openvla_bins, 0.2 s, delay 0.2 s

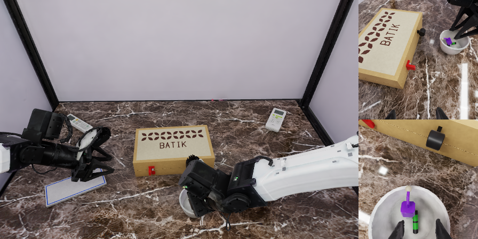R 58 215 682, -22 26 94, 91 -29 30, 34. L -196 124 669, 78 27 57, 33 60 -73, 45. Camera 663, -1 -76 -65

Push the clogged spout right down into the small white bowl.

128 128 128 128 128 129 88 128 128 128 128 128 128 122
